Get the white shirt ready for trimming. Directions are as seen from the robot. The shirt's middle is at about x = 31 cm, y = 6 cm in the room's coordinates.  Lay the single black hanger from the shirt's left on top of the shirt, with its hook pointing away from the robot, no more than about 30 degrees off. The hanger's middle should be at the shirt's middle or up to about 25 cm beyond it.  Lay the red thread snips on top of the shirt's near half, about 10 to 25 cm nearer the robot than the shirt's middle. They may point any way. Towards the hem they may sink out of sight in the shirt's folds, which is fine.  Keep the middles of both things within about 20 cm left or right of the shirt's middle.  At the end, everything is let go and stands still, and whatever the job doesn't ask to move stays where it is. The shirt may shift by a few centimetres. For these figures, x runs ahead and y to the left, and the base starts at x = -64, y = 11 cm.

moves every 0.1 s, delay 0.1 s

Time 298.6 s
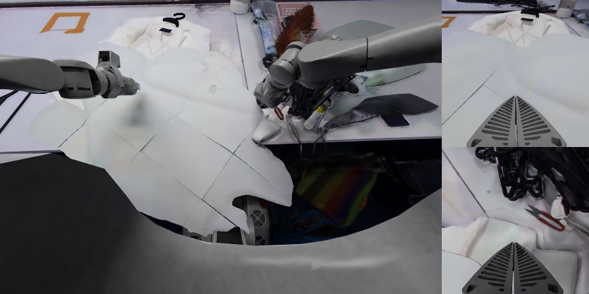C559 R544649389500591542577527442000e607538308 L413630404499570572600501500000e387506294 E500560

R499498495 L502501499
R500498495e501494502 L502501499
R500498498e500493503 L502501499
R499493502 L502501499
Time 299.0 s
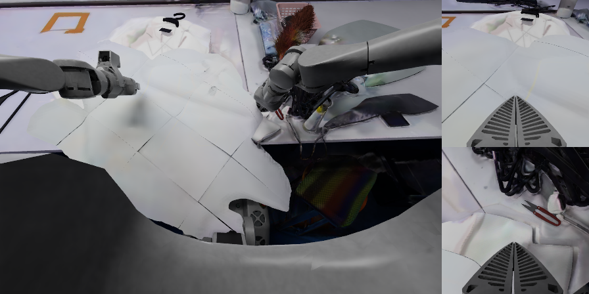C559 R544651386500591541577526442000e608538307 L413630404499570572600501500000e387506294 E500560

R499492503 L502501499
R499493500 L502502499
R500494501 L502502499
R500494501 L502501499
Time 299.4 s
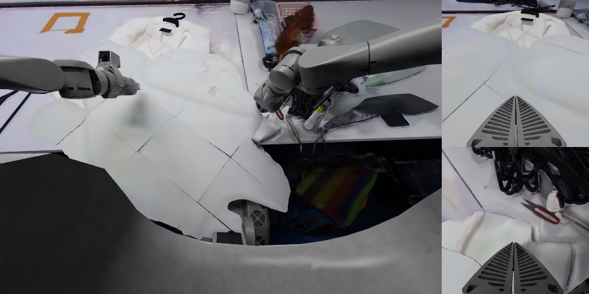C559 R543650385500591542577527442000e608537307 L413631404499570572600501500000e387506294 E500560

R500494499 L502501499
R499494498 L502501499
R500495499 L502501499
R500496499 L502501499
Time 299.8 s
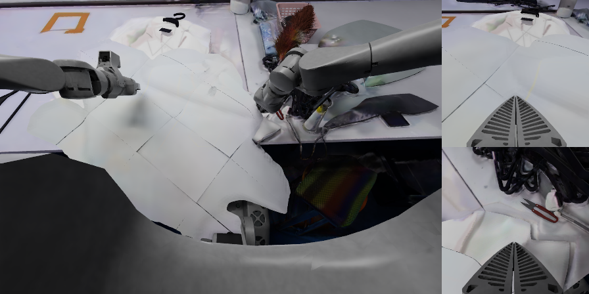C559 R543650384500591542577527442000e609537307 L413631404499570572600501500000e387506294 E500560

R500496497e500492503 L502501499
R499495496e500491503 L502501499
R498492503 L502502499
R498492503 L502502499
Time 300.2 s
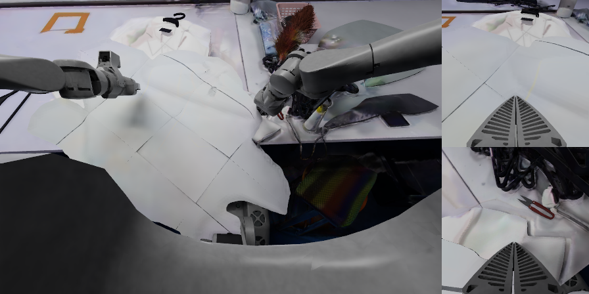C559 R543650381500591541577526442000e609535307 L413631404499570572600501500000e387506294 E500560

R498493500 L502501499
R499494499
R500494501 L501501499
R500495500 L501501499
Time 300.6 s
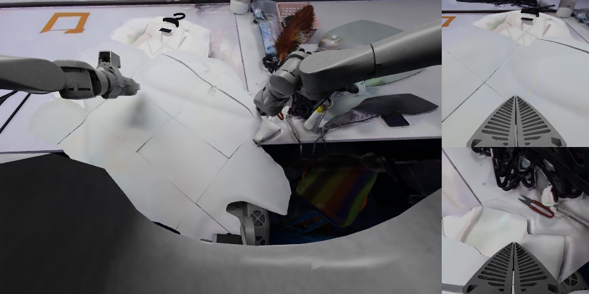C559 R543650380500591542577527442000e609535307 L413631403499570572600501500000e387506294 E500560

R500495499 L502501499
R500495498 L502502499
R500494499 L502502499
R502494503 L501502500
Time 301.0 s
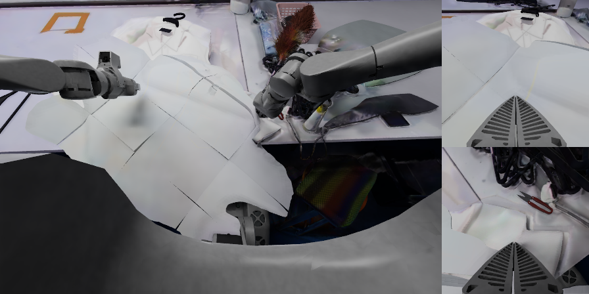C559 R542650377499591541577527442000e610535307 L413631403499570572600501500000e387506294 E500560

R503494506e499493504
R503494506e499493504 L501501500
R501492508 L500501501
R501496505
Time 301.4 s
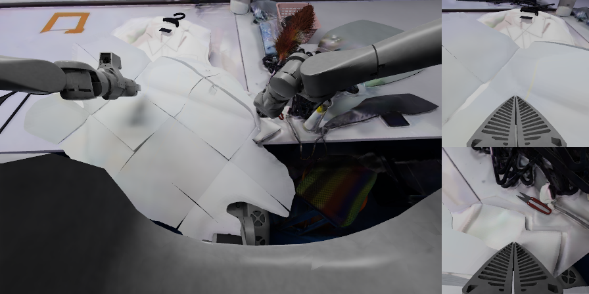C559 R542649377500591541577526442000e610534307 L414632403500570571600501500000e387506294 E500560

R501498503 L500501501
R500499502 L500501501
L500502501
L500502501
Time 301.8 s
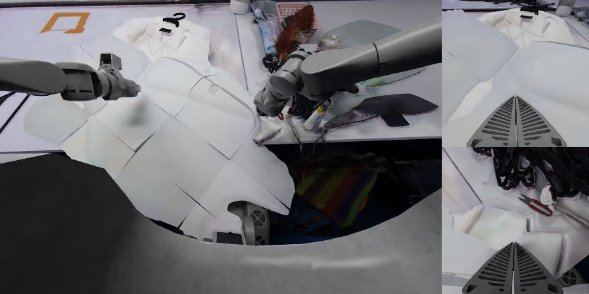C559 R542648378500591542577527442000e610533307 L414632403499570571600501500000e387506294 E500560

Le498498497
L500501501e498497496
L499503500e498497496
L499503500e498496497
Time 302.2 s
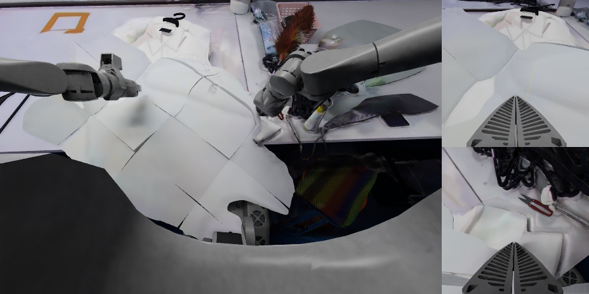C559 R542648378500591542577527442000e610533307 L414633403500570572600501500000e387507295 E500560

L499502500e498495496
L500502500e498495496
L500502500e498494496
L499503500e498494496
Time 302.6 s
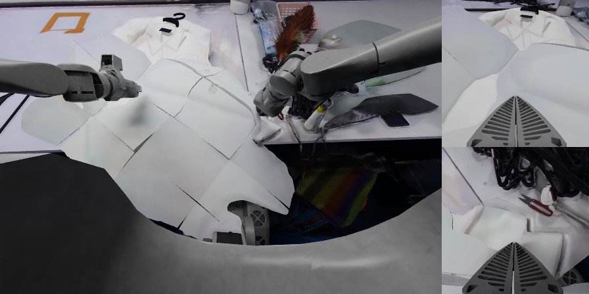C559 R542648378500591542577527442000e609533307 L414633403500570571600501500000e387507295 E500560

L499502500e498493496
L500502501e498493496
Le498493495
L500502501e498492495
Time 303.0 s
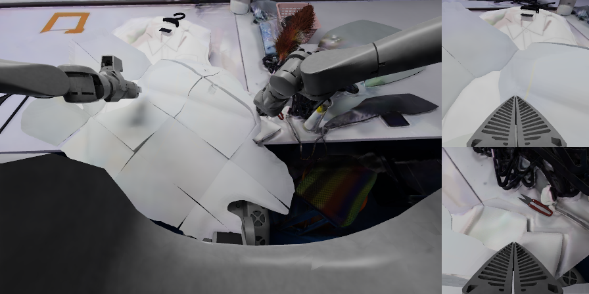C559 R542648378500591542577527442000e609533307 L414634403499570571600501500000e387508295 E500560

Le498492495
Le498491494
Le497491494
Le497491494
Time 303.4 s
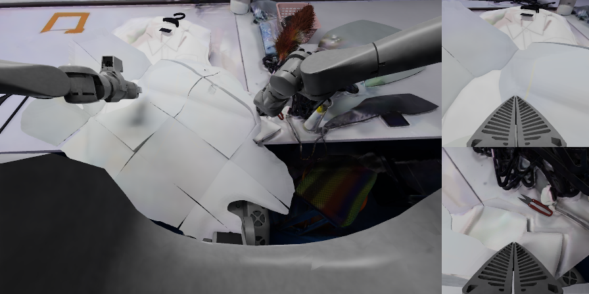C559 R542648378500591542577527442000e609533307 L414635403499570571600501500000e387508295 E500560

Le497491494
L500503500500501500500
L501506500
L501508499
L501508498
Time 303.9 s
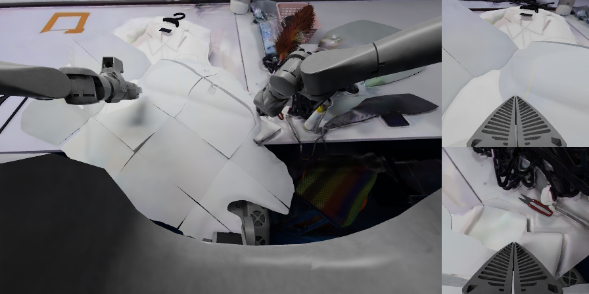C559 R542648378500591542577527442000e609533307 L414635403500570572600501499000e388509296 E500560

L501508497
L501508496
L501508496
L501506496e503498505
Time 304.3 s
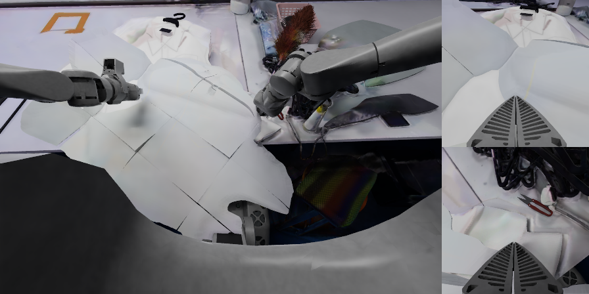C559 R542648378500591542577527442000e609533307 L414637404500569572600501499000e388509297 E500560

L501504496e502496503
L501502496
L501502496
L501503496
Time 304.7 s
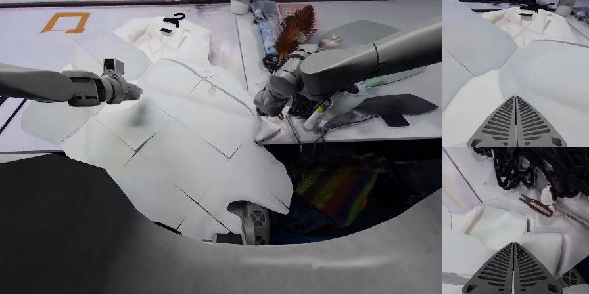C559 R542648378500591542577527442000e609533307 L414636404500569572600501499000e389509298 E500560

L501504496
L501504496
L501504496
L501504496
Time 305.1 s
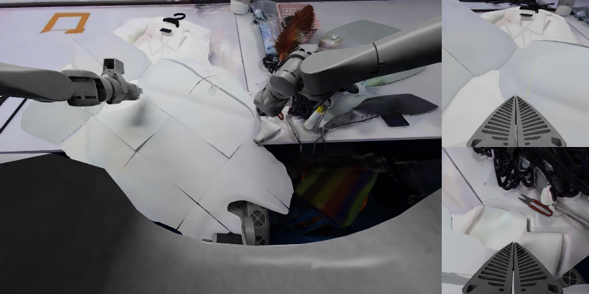C559 R542648378500591542577527442000e610533307 L414636404500569572600501499000e389509298 E500560

L501505496
L501505496
L501504496
L501504496
L501505496
L501505496
L501504496
L501504496
L501504496
L501504496
L501504496
R503497502 L501504496
R505494504 L501505496
R511487507 L501505496
R516482508 L501505496
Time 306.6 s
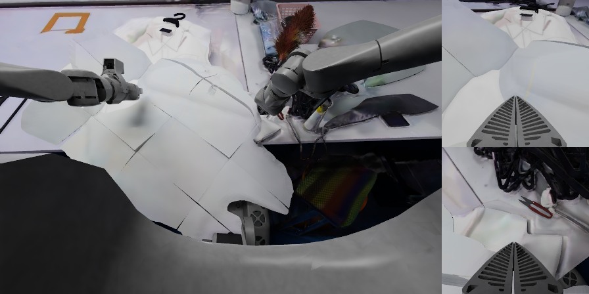C559 R544646380500591542577527442000e611532307 L414636404500569572600501499000e389509298 E500560

R520467503500498498500 L501504496
R520456497500496497500 L501504496
R518447496501495498500 L501504496
R519444494501494498500 L501504496
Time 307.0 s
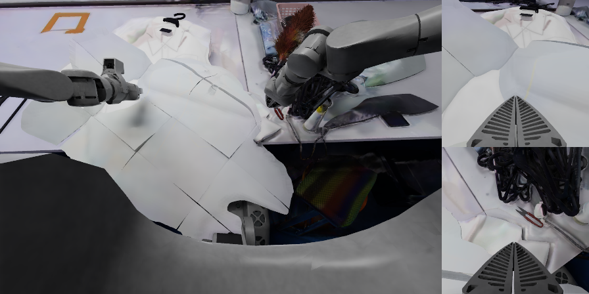C559 R551631378500591541580524446000e618523300 L414636404500569572600501499000e389509298 E500560

R519444493501494497500 L501504496
R518445494502494497500 L501504496
R515454495502495498500 L501504496
R513462496501496499500e510477482 L501504496
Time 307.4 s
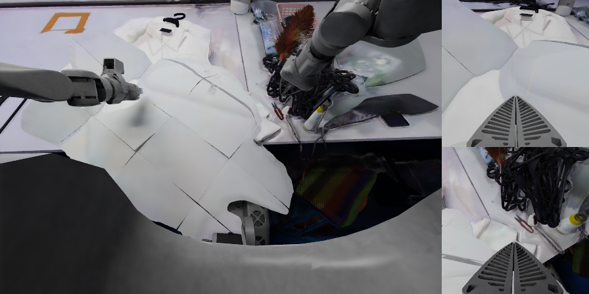C559 R557613374500591542585522452000e624515292 L414636404500569572600501499000e389509297 E500560

R509474497e505477490 L501505496
R502475506503498499500 L501505496
R500487504 L501504496
R500497500 L501504496
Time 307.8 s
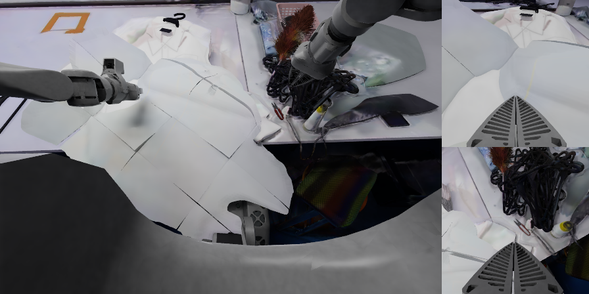C559 R561604374500591542587521455000e627508287 L414636404500569572600501499000e389509297 E500560

L501504496
L501504496
L501504496
L501504496
L501504496
L501504496
L501504496
Re502515498 L501504496
Re503520497 L501504496
R501512492 L501504496
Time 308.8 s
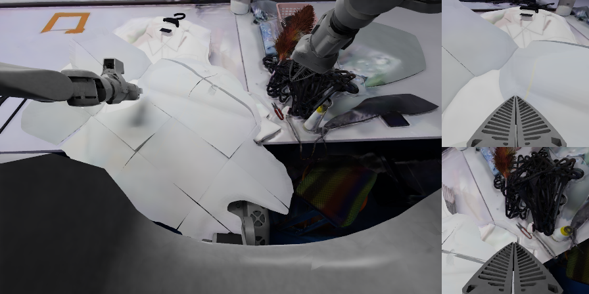C559 R561601375501590544587521455000e627509287 L414636404500569572600501499000e389509297 E500560

R500506496 L501504496
L501505496
R500499502 L501505496
R501499502 L501504496
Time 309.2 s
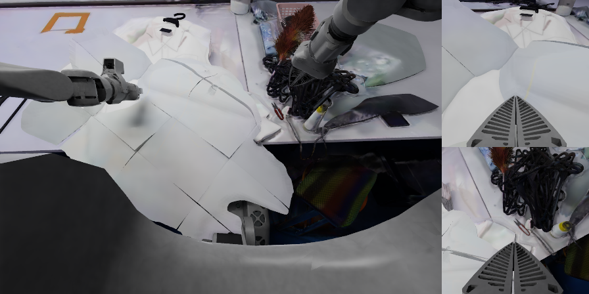C559 R560603373500590543587521455000e627512286 L414636404500569572600501499000e389509297 E500560

L501504496
L501504496
L501504496
L501504496
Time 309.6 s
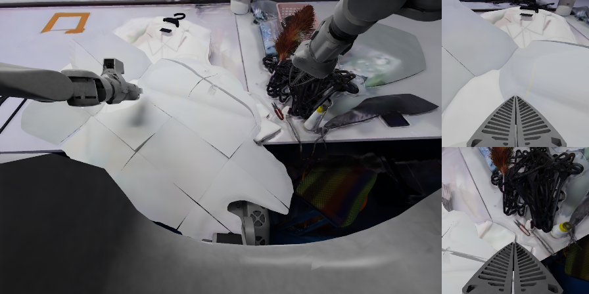C559 R561604373501590543587521455000e627513286 L414636404500569572600501499000e389509297 E500560

R499500501e500501501 L501504496
R495500504501499501500e499502502 L501504496
R491500507502498502500e499504503 L501504496
R485499511503497503500e498505504 L501504496
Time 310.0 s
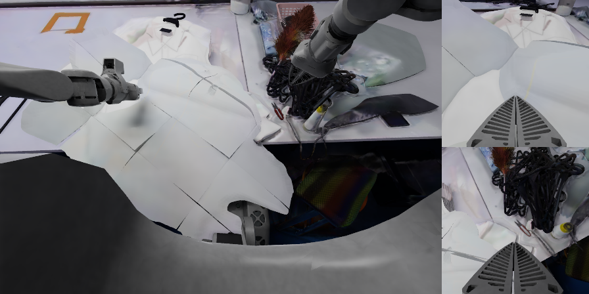C559 R560603374500590544587522456000e627513286 L414636404500569572600501499000e389509297 E500560

R481498514504496503500e498507506 L501504496
R477498516505495504500e497509507 L501504496
R472499516505494505500e497512507 L501504496
R468498518506493506500e496514508 L501504496
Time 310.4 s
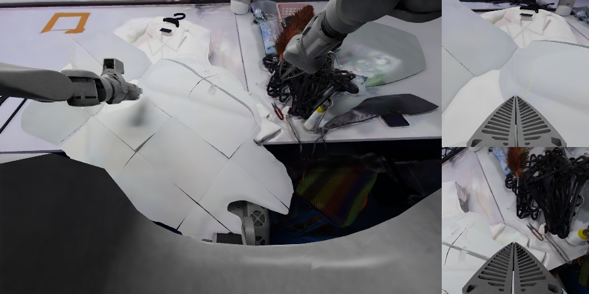C559 R551601381492586550589529464000e626516288 L414636404500569572600501499000e389509297 E500560

R464498518507493507500e496516508 L501504496
R460495517507492507500e495518508 L501504496
R457493517508492508500e494520508 L501504496
R455493515508491509500e494523506 L501504496
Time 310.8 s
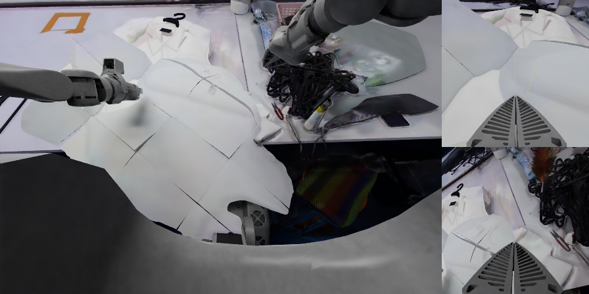C559 R536596390479578559589541478000e625522291 L414636404500569572600501499000e389509297 E500560

R454490514509491510500e494525505 L501504496
R454488512509491511500e494527503 L501504496
R454486510509491511500e493529502 L501504496
R457484509510492511500e493531500 L501504496
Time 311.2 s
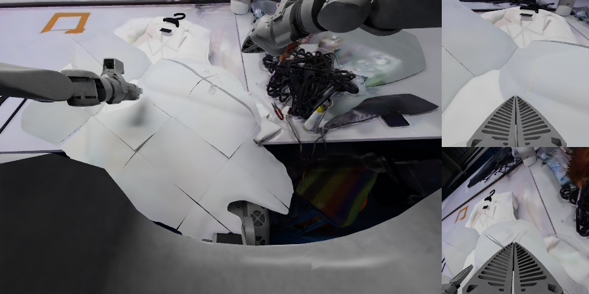C559 R518586397460563566583555497000e623531293 L414636404500569572600501499000e389509297 E500560

R460483506510492512500e493532497 L501505496
R465481504510492513500e494533494 L501505496
R471479503510493512500e493534491 L501504496
R478479502510495512500e493535488 L501504496
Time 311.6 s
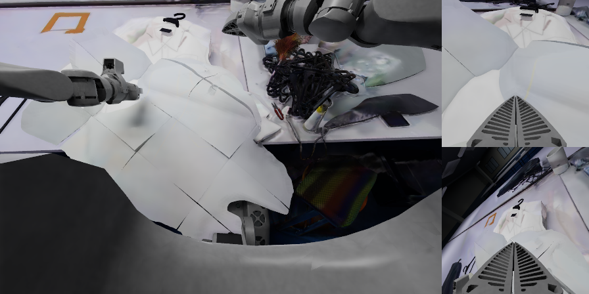C559 R502573402444542571572567518000e620543291 L414636404500569572600501499000e389509297 E500560

R485479500510495512500e493535485 L501504496
R493481499510496511500e494534481 L501504496
R502485499511497509500e494533477 L501504496
R510487498511499508500e495532473 L501504496
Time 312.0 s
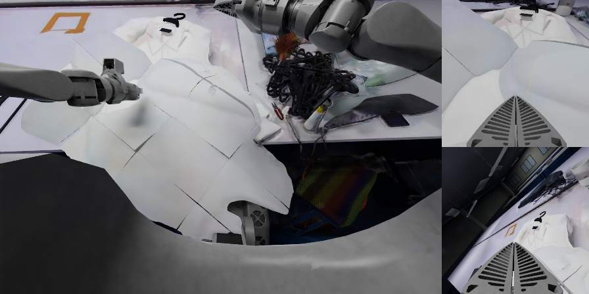C559 R498556404434515573559571539000e617557284 L414636404500569572600501499000e389509297 E500560

R518493497510500507500e496530470 L501504496
R525497495509500506500e496528466 L501504496
R532503494509501504500e497525463 L501504496
R537511492508502501500e498522460 L501504496
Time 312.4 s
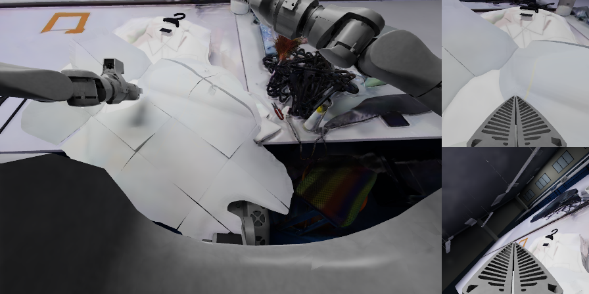C559 R506548404434498575554568550000e616566274 L414636404500569572600501499000e389509297 E500560

R542516490508503499500e499518458 L501504496
R545522487507503498500e500514456 L501504496
R548529484505503496500e500511454 L501504496
R550534482504503493500e501507454 L501504496
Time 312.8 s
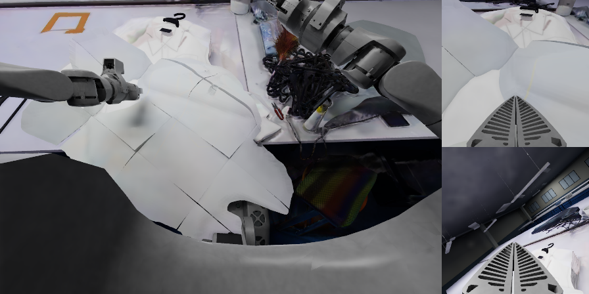C559 R524548400437488576558557558000e616572258 L413636404500569572600501499000e389509297 E500560

R550539478503503491500e502502453 L501504496
R551543474501503489500e503497453 L501504496
R550547471500503488500e503493453 L501504496
R549550468498502486500e503490454 L501504496
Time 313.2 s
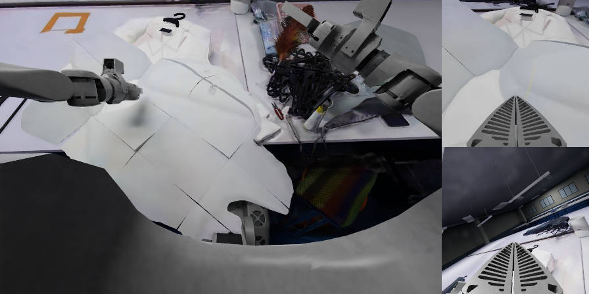C559 R545558391439491578569543559000e616572241 L413636404500569572600501499000e389509297 E500560

R549550465497501485500e504486457 L501504496
R549551462495500485500e504482459 L501504496
R548551459494499485500e504479461 L501504496
R547550457493499484500e504476464 L501504496
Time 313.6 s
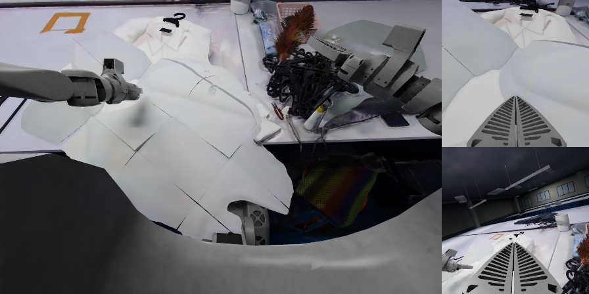C559 R566573378439506579577527557000e618566225 L413636404500569572600501499000e389509297 E500560

R546548455491499484500e505473466 L501504496
R544545454490498484500e505472469 L501503496
R543542453490497484500e504471473 L501503496
R542537453490497485500e504471476 L501504496
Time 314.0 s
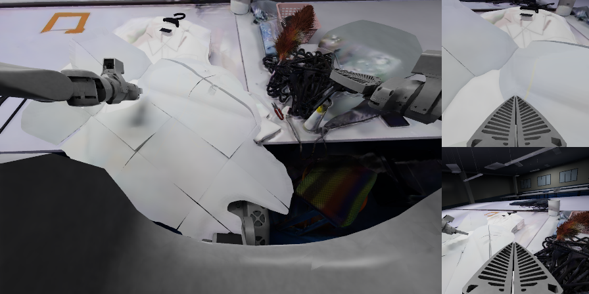C559 R584588361441528576581513557000e620556212 L413636404500569572600501499000e389509297 E500560

R541533453489497486500e504471479 L501504496
R539530455489497487500e503471482 L501504496
R536526457489497488500e503472485 L501504497
R533521459490497489500e503473487 L501504497
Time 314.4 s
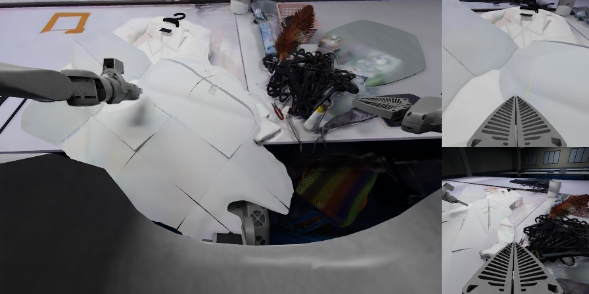C559 R600599344446549569580504560000e621545205 L413636404500569572600501499000e389509297 E500560

R530517463490498490500e502475489 L501504496
R527514466491498491500e502478492 L501504497
R523511470492498493500e501481494 L501504497
R519508475493498495500e501484496 L501504497
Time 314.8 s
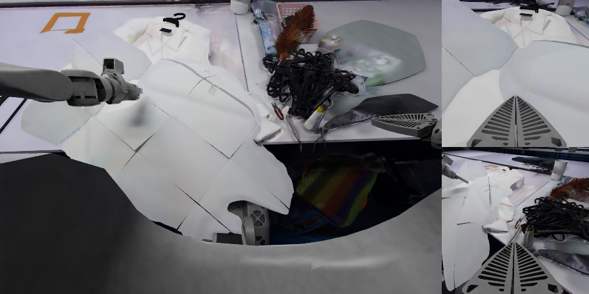C559 R611604331452564560578500563000e622536201 L414636404500569572600501499000e389509297 E500560

R517507480495499495500e501487497 L501503497
R512505486496499496500e501490498 L501503497
R506502491497499498500e500494499 L500503497
R502501496e500498500 L501503497
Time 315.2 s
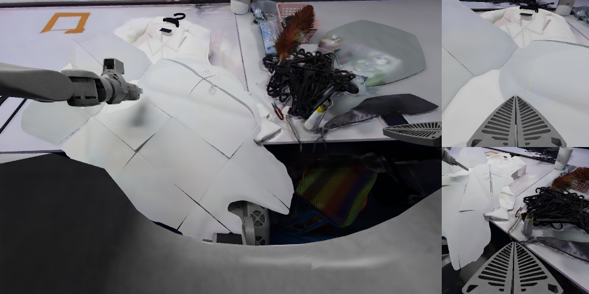C559 R617605324455570555577499564000e623531200 L414636404500569572600501499000e389509297 E500560

R501501498 L501502497
L501502497
L500503497
L500503497
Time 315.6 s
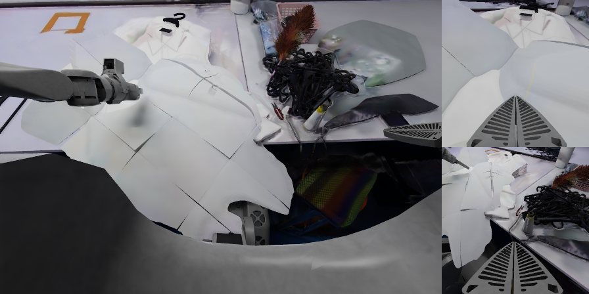C559 R617606324455571554577499564000e623530200 L414636404500569572600501499000e389509297 E500560

L500503497
L500503497
L500503497
L500503497
R499503496500502502514 L500503497
R498506492499504504506 L500503497
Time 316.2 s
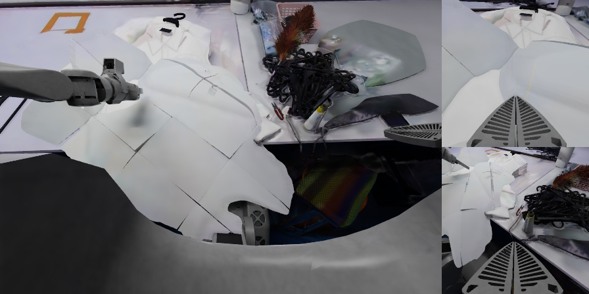C559 R618606323455571554577500564001e622531199 L414636404500569572600501499000e389509297 E500560

R494513483498508509505e486516484 L500503497
R492517477497511511500e480519478 L500503497
R492514478498513513508 L500504497
R492514479498514514508 L500504497
